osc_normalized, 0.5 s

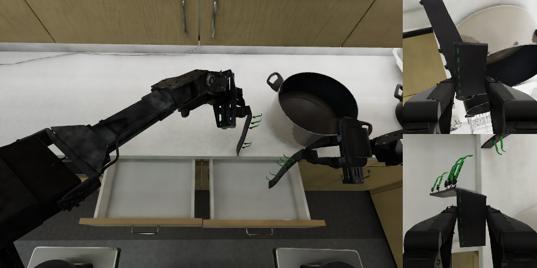R 302 -299 268, 23 50 -84, 97 -1 26, 27. L 433 -125 280, 22 -55 -81, 97 1 25, 27. Camera 97 -4 766, 46 -1 -89, 1 -100 1

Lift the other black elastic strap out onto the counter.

[0.000, 0.000, 0.000, 0.000, 0.000, 0.000, 0.61, 0.097, -0.275, -0.016, 0.002, -0.006, -0.008, 0.59]
